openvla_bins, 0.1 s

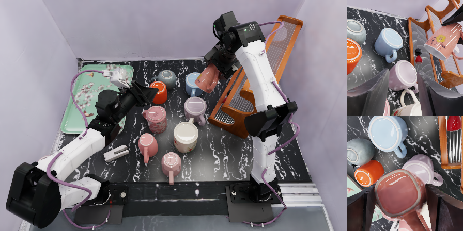R 168 -181 784, 7 5 100, 69 72 -9, 68. L -87 -99 757, 54 -71 45, 67 5 -74, 40. Camera 852, -1 -51 -86

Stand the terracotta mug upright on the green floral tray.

118 128 127 120 110 137 79 126 129 131 127 127 128 113
